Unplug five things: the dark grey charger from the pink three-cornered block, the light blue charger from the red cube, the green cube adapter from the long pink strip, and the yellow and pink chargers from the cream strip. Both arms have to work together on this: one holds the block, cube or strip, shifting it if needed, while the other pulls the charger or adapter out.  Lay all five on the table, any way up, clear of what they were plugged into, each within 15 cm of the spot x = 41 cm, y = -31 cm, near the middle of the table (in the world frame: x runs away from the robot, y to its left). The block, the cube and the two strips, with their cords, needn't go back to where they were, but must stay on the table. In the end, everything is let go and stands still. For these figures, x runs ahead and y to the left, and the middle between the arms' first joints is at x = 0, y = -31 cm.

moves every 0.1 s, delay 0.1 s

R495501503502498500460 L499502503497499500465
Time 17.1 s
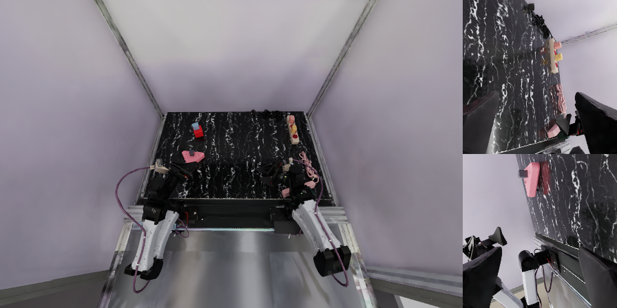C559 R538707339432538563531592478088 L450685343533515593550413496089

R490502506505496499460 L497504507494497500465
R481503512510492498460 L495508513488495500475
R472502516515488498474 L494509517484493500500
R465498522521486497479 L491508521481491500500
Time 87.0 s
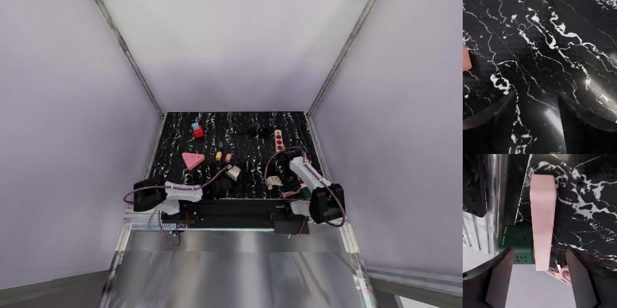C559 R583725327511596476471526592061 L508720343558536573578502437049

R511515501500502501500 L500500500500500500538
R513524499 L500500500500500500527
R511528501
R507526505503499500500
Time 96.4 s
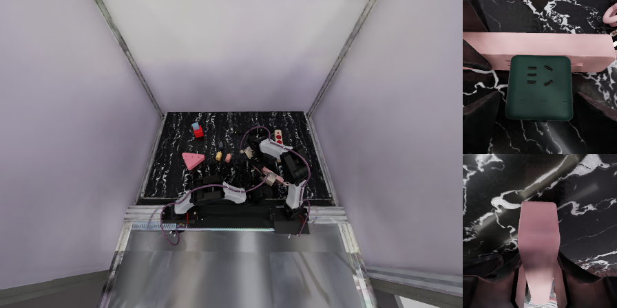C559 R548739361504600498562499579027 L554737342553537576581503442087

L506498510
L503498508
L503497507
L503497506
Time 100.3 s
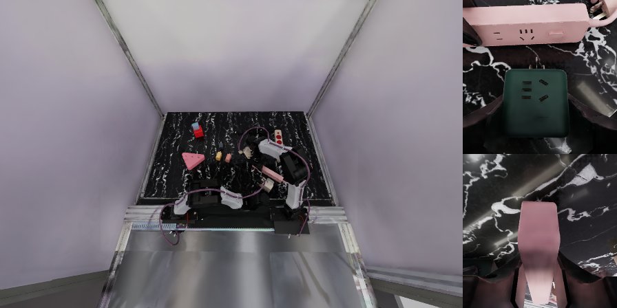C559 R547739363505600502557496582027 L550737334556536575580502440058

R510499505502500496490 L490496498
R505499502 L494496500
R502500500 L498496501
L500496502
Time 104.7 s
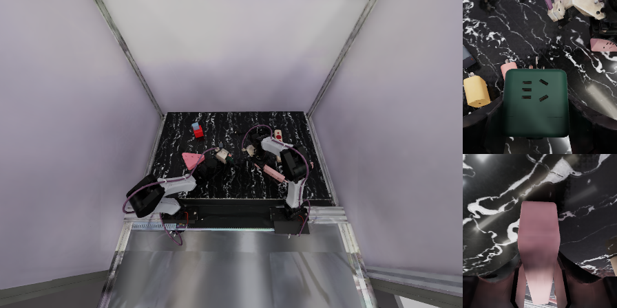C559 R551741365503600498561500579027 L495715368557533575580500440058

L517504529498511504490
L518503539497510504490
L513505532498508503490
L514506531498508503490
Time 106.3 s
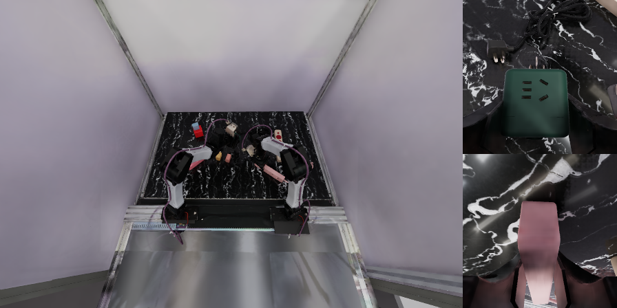C559 R551741365503600498561500579027 L507718409563537569574500432058

L507532513501506500490
L507521511502506499490
L507516510503506498490
L506513508503505498490
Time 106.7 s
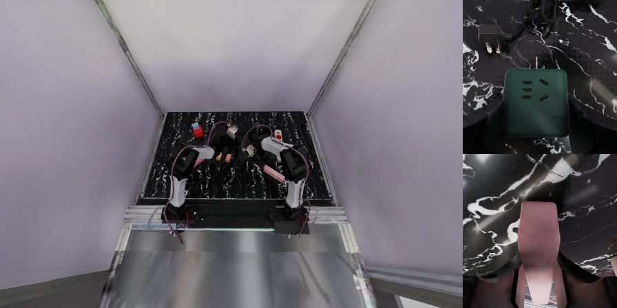C559 R551741365503600498561500579027 L507728411563540567573499432058

L505514508503505498490
L504518506502505499490
L503519504501505500490
L503520503500505500490
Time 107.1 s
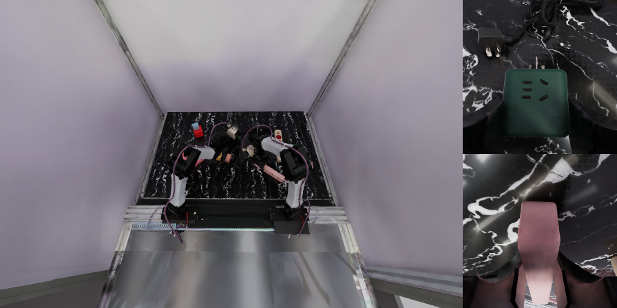C559 R551741365503600498561500579027 L508729412564537568573500431058

L502521502500505500490
L502522502500505500490
L501521502500504501490
L501519501500504501490
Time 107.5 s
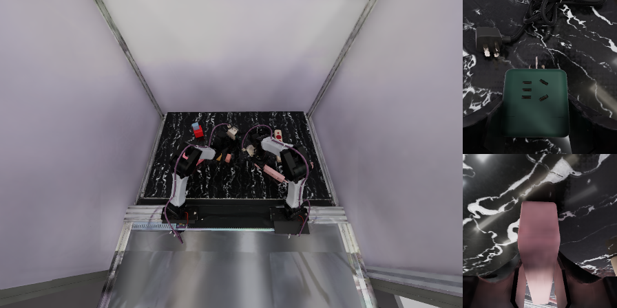C559 R551741365503600498561500579027 L509731412564536568573500431058

L500517501500504501490
L500516501500504501490
L500517500499504501490
L500518500499504501490
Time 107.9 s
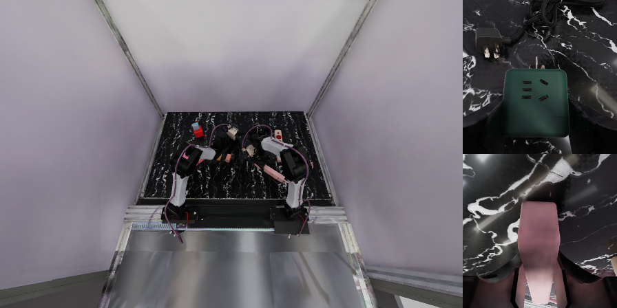C559 R551741365503600498561500579027 L509731413564535568572500431058

L500517499498504501490
L500510499499503501490
hold
L502497500
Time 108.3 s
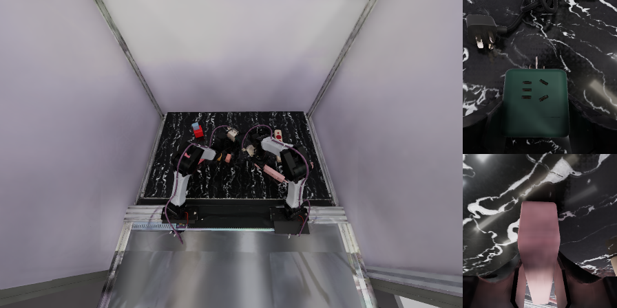C559 R551741365503600498561500579027 L508737412566537565571500429058

L502496500
L501497501
L501497501
L501497501
L501497501
L501497501
L501497501
L500497501
L501497501
L500497501
L500497501
hold
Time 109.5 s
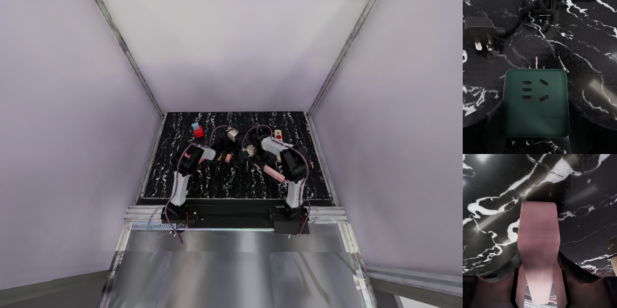C559 R551741365503600498561500579027 L509736412566537565570500428058

hold
hold
R500500500500500500537 L500499500500500500530
R500500500500500500537 L500499500500500500530
R500500500500500500534 L500499500500500500529
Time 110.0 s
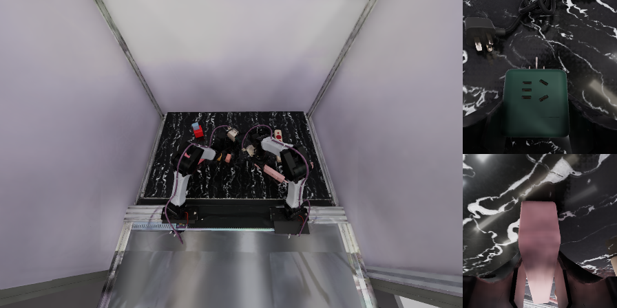C559 R551741365503600497561500579044 L509736413567537565570500428071

hold
L499502498
L499502498
L499501498
R500491501 L497492497
R500481501 L495482495
R496468501501505500500 L487466493
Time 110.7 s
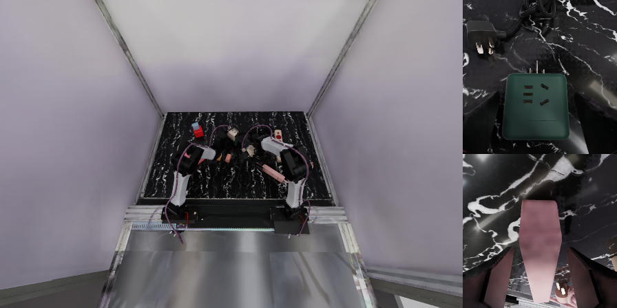C559 R551741365504600496561500579062 L509735413567536565570500428087

R491456504502509501500 L479454491499501500500
R487456506504514501500 L466462492499503501500
R487464503503516501500 L457478494498505502500
R488474498501518500500 L453498494496507504500
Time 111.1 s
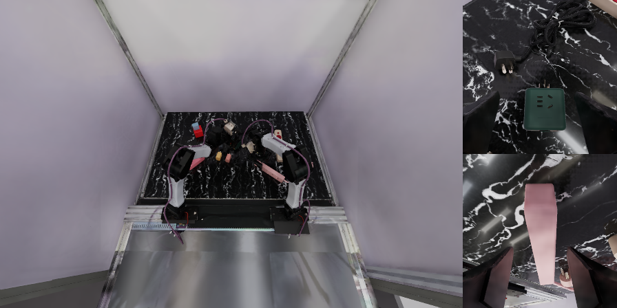C559 R549731366503600498567499574062 L504715414568529568570502429087

R491482497499515500500 L465515491493507505500
R490484500500515501500 L468518490493509504500
R489485502501516501500 L468512490495511503500
R487486502501518501500 L461507492497511502500
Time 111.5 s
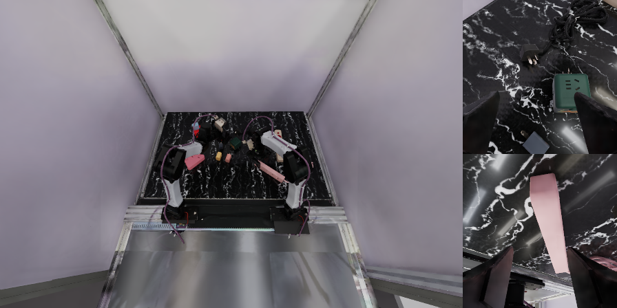C559 R547726364504600497577499564062 L492713416569530566568503427087

R487488502501515501500 L466506493497509502500
R487489502501515501500 L467506493498510501500
R487491502500516501500 L469508491497512501500
R486490502500517501500 L464507493498512501500
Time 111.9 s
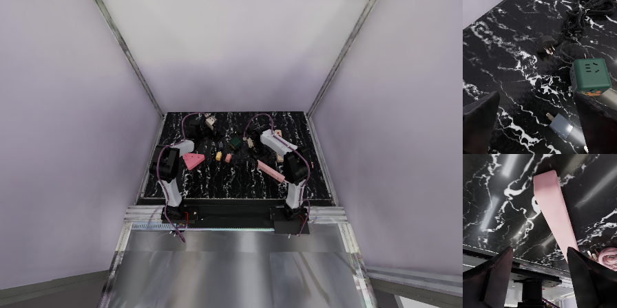C559 R544723364504600498585498552062 L479711419572528563564505424087

R487492503500515501500 L469506495498510501500
R487494503499515501500 L470502497499510500500
R486495502499516501500 L472500498499512499500
R485495502499517501500 L466501499499513499500
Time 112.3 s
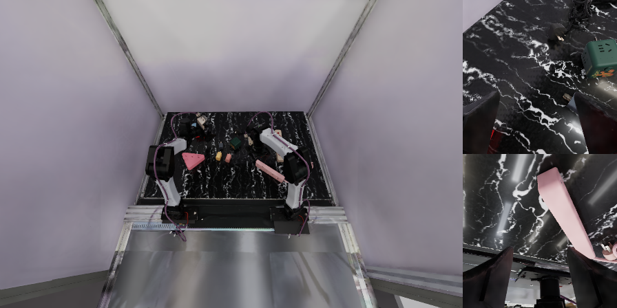C559 R542720364503600499592497539062 L467710420576527560560507420087

R486496502499515502500 L470506498497511499500
R486495502499515502500 L470513497496511499500
R485495502499516502500 L472520495494512499500
R483494502499518502500 L467522497493513499500
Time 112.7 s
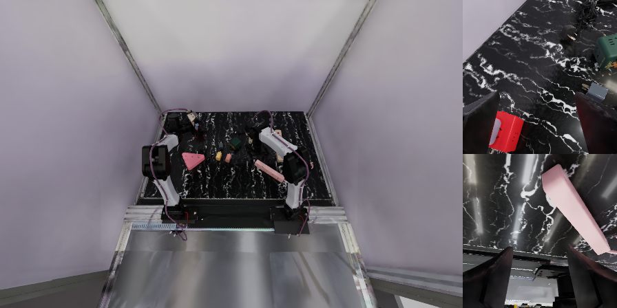C559 R539718363503600499597497526062 L455703423579523557555513418087

R485496503499515502500 L471521496493510498500
R485496502499515502500 L470522495492511497500
R485496502499516501500 L472525493492512497500
R484495502499517501500 L467524496492513496500
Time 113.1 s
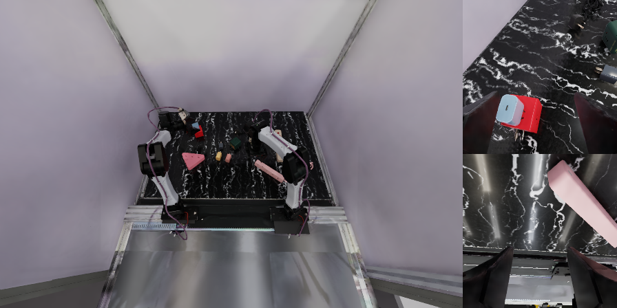C559 R536716363502600499599498512062 L444702426582523553550516415087

R485496503499514502500 L473526493491510496500
R485496503499516502500 L474533490489510494500
R485496503499518502500 L478539489488511493500
R483495503499519501500 L477541493488512493500
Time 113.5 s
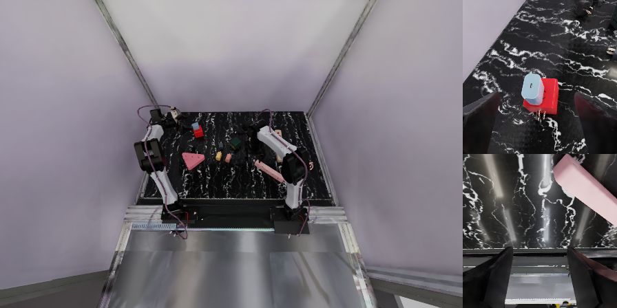C559 R533714363502600499600498498062 L432703430584524548545519413087

R480494502499522501500 L479553490485510492500
R479493502499524502500 L486560485482509491500
R483495502499520501500 L499551479482507489500
R482494502499522501500 L508546479483506489500
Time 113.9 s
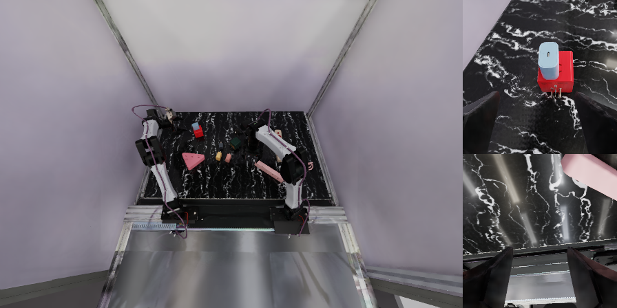C559 R529712362501600500598499479062 L422714435587527542539517409087

R481493503499524501500 L511541480484505489500
R478492503499528502500 L510533486487503490500
R477492502499530502500 L510532488488502490500
R477491502499531501500 L511527486488502490500
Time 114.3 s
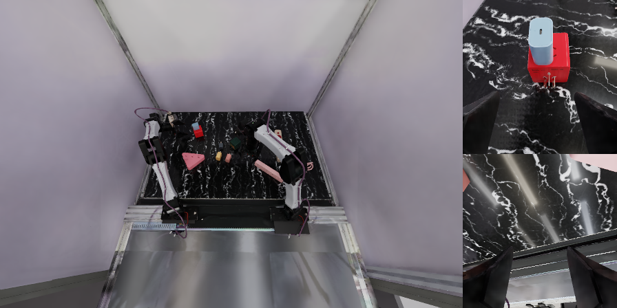C559 R524709362500600500591500458062 L421723434588529538536512407087

R476491502499531501500 L511522486489501490500
R477491502499530501500 L511520486489501490500
R480493502499528501500 L511518487489501490500
R486496502498522500500 L510515487490501491500
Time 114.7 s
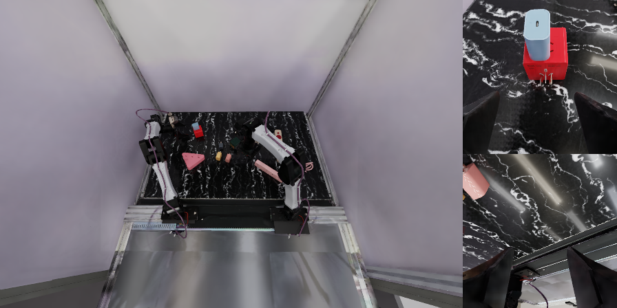C559 R517706361499600502576502435062 L422726433588529537536510407087

R488497503498519500500 L510514488490501491500
R489498504498516500500 L510514489491501492500
R489499503499514500500 L508513490492501493500
R489499503499513501500 L506509492493501495500
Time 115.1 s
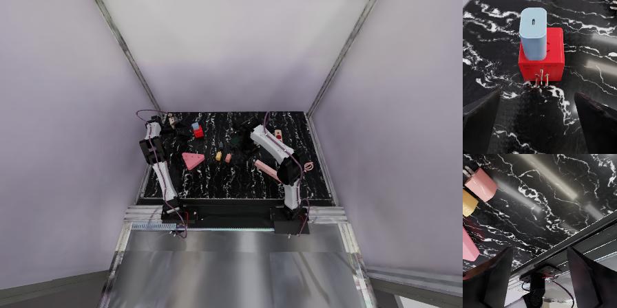C559 R514704361499600501564501423062 L423728432590526535535505407087

R489498502499513500500 L504502495496501497500
R490498503499512500500 L502497499
R491498503499511500500 L500492503503500501500
R494500503499508500500 L498491505505500502500
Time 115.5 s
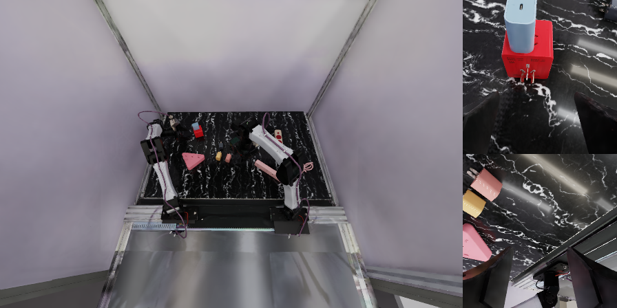C559 R511703360499600502555502416062 L424731429591525533535495407087

R496502503499505500500 L498494504505500502500
R497502504 L498494504504500502500
R497502504 L498494503504500502500
R497502504 L499494503503500502500
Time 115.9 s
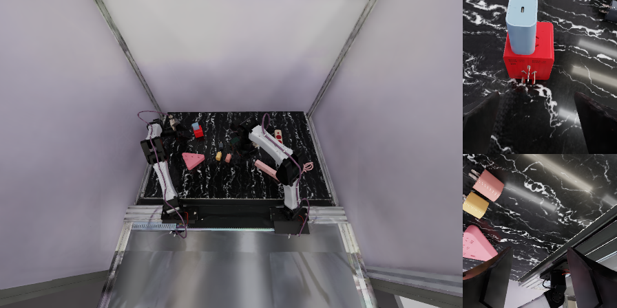C559 R511702360499600501550502414062 L424731429591524533535495407087

R497502504 L499495502
R497502503 L499495501
R498502502 L499495500
L500495499
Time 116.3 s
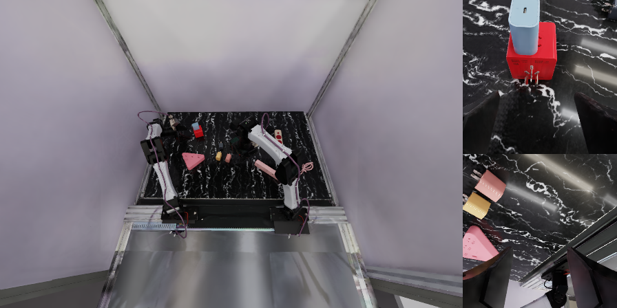C559 R510703361499600501550501413062 L424731430591524534535497406087

L500496499
L500498499
hold
L500504499
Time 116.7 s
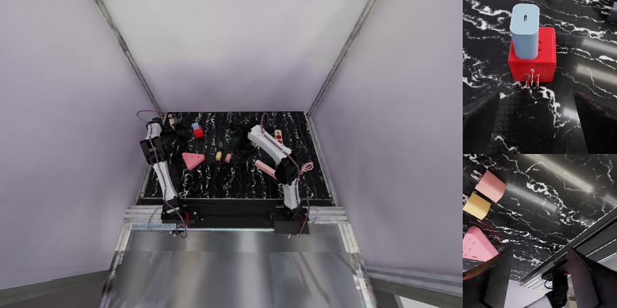C559 R510703361499600501550501413062 L424729430591524534535499406087

L500504499
L500503499
L500503499
L500503500
L499502500
L499502500
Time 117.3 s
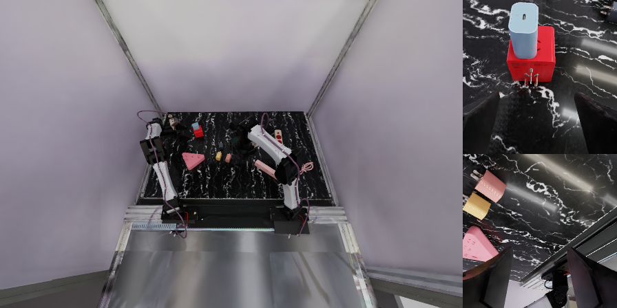C559 R510703361499600501550501413062 L424729429591525534535498406087

L499502500
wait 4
L506505506500502500500
L512508512500504500500
L518513515500504500500
L525524510496503498500
L526531502492502497500
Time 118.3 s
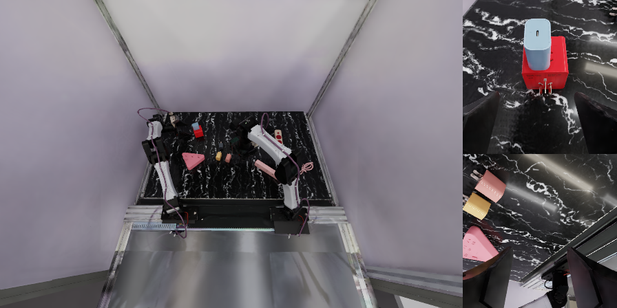C559 R510703361499600501550501413062 L426727434591525533533506406087

L517526502494500497500
L510515505497499499500
L508511506
L507506506
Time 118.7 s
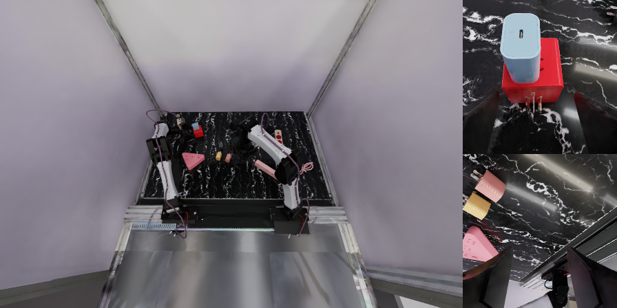C559 R510703361499600501550501413062 L433734434592525529530500405087

L508503506
L508500505
L509497505
L509495505
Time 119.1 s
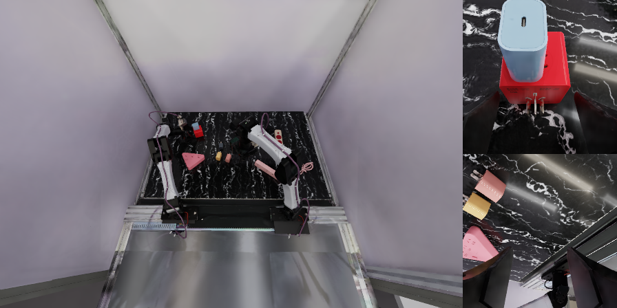C559 R510703361499600501550501413062 L435738435592525530531498405087

L508495505
L505493504
L503492504
L501491502
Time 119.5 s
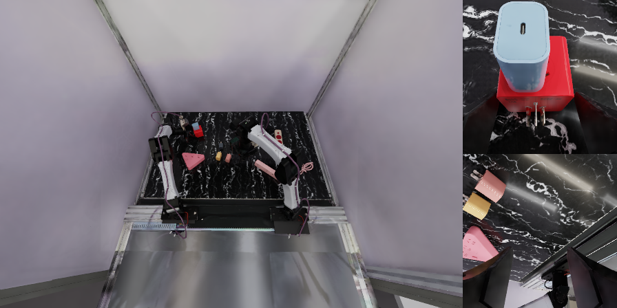C559 R510703361499600501550501413062 L437739436592525530531499405087

L500492501
L501492501
L501492501
L501492501
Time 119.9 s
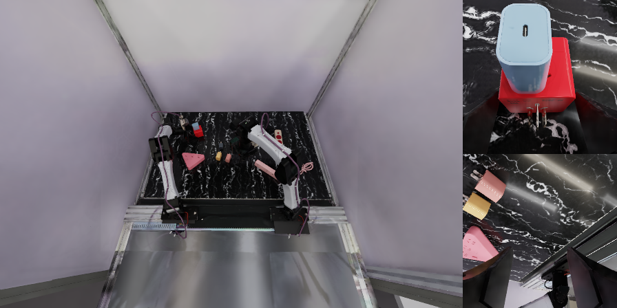C559 R510703361499600501550501413062 L437739436592525530532499405087

L501494500
L501498500
hold
L501503499
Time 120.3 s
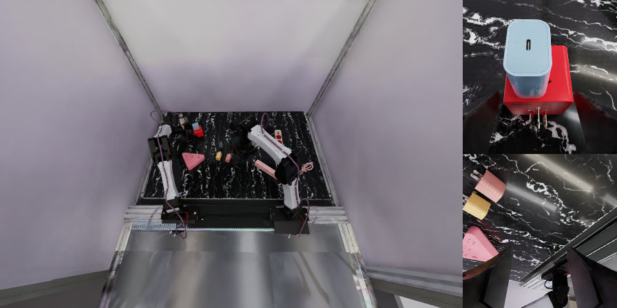C559 R510703361499600501550501413062 L437736436592525531532499405087

L500503499
L500503499
L500503500
L500503500
L499503500
L500503499
L500503500
L500503500
L500503500
L500502500
L500502500
L500502500
L500502500
L500502500
L500502499499498499460
L500502498499496499460
L500502498499497500460
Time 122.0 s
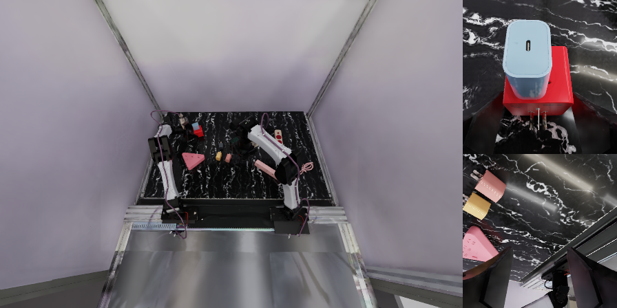C559 R510703361499600501550501413062 L437737436592524531532499405068

L499498500500497501460
L499488501500498501460
L499478501500498501460
L500463499
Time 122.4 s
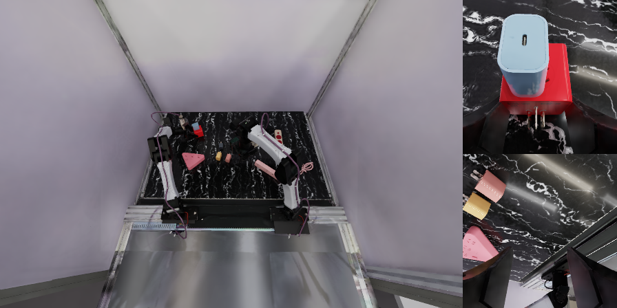C559 R510703361499600501550501413062 L437737436592524533534498406060

L501449498
L501441497
L507433491503500500490
L513429486505500499490
